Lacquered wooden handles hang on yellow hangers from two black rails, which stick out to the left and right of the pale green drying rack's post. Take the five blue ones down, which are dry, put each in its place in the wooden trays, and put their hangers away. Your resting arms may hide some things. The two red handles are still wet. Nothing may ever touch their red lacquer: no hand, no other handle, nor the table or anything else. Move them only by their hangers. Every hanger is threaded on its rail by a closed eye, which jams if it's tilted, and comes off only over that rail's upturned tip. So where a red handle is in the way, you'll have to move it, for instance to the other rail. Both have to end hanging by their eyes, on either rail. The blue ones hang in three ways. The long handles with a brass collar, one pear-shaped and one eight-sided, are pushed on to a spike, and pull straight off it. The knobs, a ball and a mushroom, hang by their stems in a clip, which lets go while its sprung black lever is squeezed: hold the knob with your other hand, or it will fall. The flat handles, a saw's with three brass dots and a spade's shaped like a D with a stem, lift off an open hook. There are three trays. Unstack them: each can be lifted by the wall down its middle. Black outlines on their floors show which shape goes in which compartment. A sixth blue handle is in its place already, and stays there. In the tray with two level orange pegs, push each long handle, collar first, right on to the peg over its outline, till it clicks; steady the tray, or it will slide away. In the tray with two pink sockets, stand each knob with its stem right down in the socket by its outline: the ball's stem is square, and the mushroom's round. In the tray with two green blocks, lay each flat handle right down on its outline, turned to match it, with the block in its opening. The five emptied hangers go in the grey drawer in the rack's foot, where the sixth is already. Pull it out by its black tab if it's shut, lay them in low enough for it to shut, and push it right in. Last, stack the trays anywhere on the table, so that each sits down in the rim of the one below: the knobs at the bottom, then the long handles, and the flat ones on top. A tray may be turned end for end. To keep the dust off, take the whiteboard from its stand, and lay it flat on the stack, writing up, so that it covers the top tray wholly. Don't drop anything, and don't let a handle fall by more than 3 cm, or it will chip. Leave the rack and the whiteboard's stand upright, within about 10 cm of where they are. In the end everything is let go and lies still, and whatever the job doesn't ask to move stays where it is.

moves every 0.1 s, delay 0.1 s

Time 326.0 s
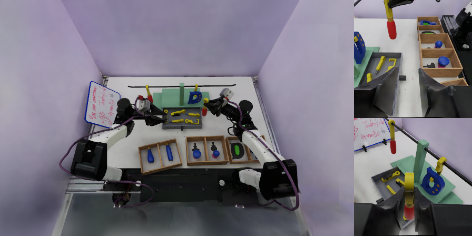C559 R532673376419502558558491581012 L484679359600501503503501400035

R461509483494481501490
R461509483494481501490
R466506485495483501490
R462505484496481501490
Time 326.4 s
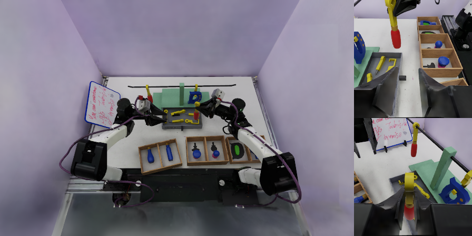C559 R521674371409503542542495591012 L484679359600501503503501400035

R462505483496481501490
R466505485496483501490
R465505484496482500490
R470506485496484500490
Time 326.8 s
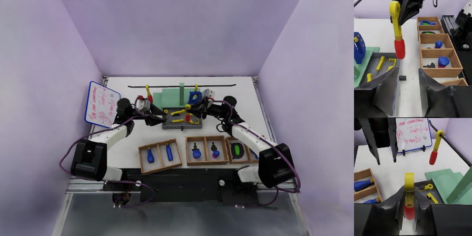C559 R511673367404503527526496596012 L484679359600500503503501400035

R470505487496485500490
R474508487496487500490
R479509490496489500490
R484508493496491500490
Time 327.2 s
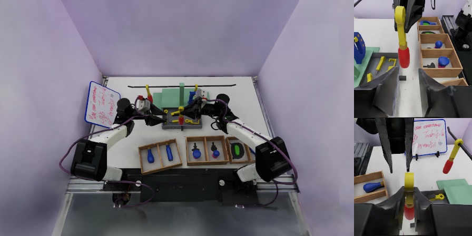C559 R501673363401502511511497599012 L484679359600500503503501400035

R485507494496492500490
R487507494496493500490
R488508494496493499490
R488508495496494499490
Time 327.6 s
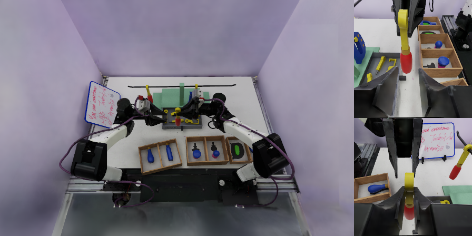C559 R498672361400501504504498600012 L484679359600500503503501400035

R488509496496494499490
R490510496496495499490
R493511497496496498490
R496510498496498498490
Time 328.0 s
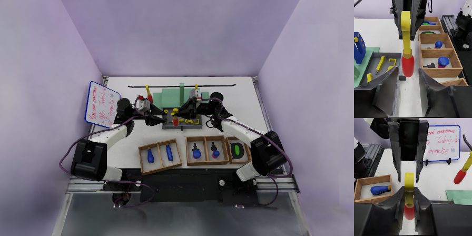C559 R495672360400501499499498600012 L484679359600500503503501400035

R497510499496498498490
R497512500496499498490
R497512499496499498490
R497512500496499498490
R497511500496499498490
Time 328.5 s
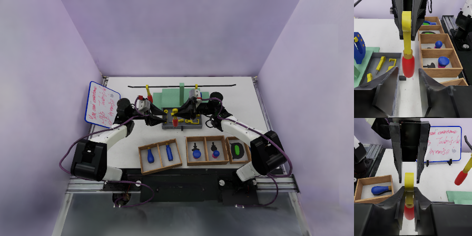C559 R494672359400501498498498600012 L484679359600500503503501400035

R499509500497499499490
R500505500
R500502499
hold
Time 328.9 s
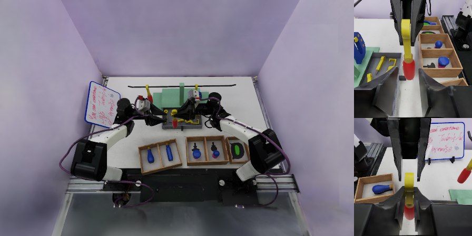C559 R494674360400502497497500600012 L484679359600500503503501400035

hold
hold
hold
hold
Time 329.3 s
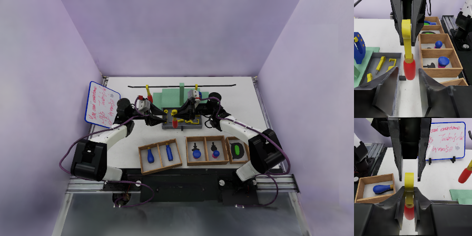C559 R494674359400502497497501600012 L484679359600500503503501400035

L509501500
L516501501499500499500
L517501502
L517501505
L514502508499497499500
L514502508499496499500
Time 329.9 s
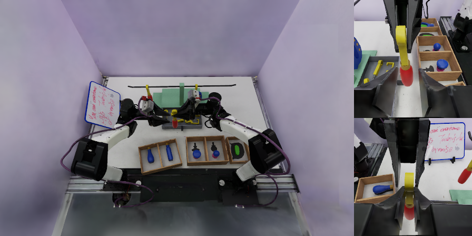C559 R494674359400501497497500600012 L489678358600500501501501400035

L513502507498497499500
L509502507498497500500
L508502507498497500500
L509503507499497500500
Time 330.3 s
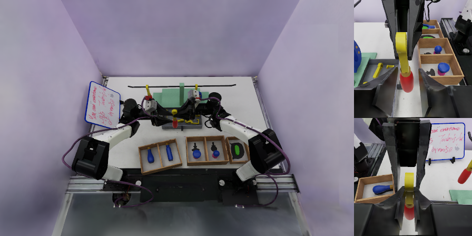C559 R494674359400501497497500600012 L492678358600499502502502400035

L510505505498498500500
L509505505498498500500
L506505506498498500500
L504504506
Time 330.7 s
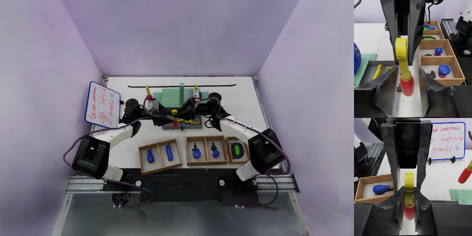C559 R494674359400501497497500600012 L494678358600499502502501400035

L503503506
L503503505
L502503505
L502503505
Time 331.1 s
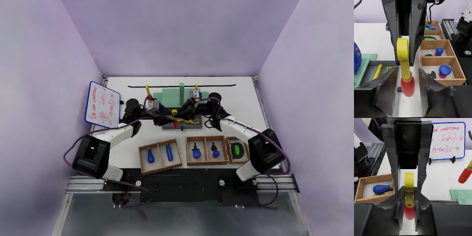C559 R494674359400501497497500600012 L494678359600499503503501400035

L502503504499498500466
L501501502499499500466
L501499501500499500477
L501499500500500500490
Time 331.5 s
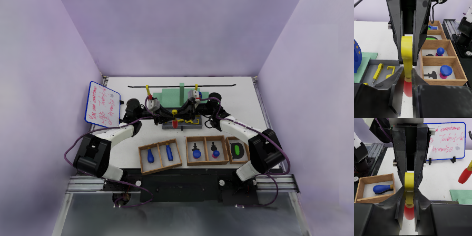C559 R494674359400501497497500600012 L495679360600499504504500400012

L501499500501500500490
L501499500501500500490
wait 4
R500500499499500499519
R500500499499500499519
R500500499499500499518
L498501500
